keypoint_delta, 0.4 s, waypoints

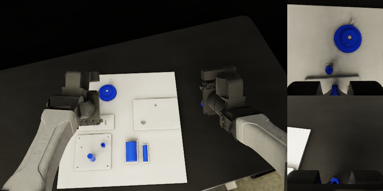R 205 751 340, -13 70 70, 99 1 17, 13. L -156 746 270, 8 92 39, 100 -10 3, 10. Camera 777, 0 90 44, 100 0 0

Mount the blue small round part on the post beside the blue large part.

R499499500513501502489501498 L509502498475502502494497502
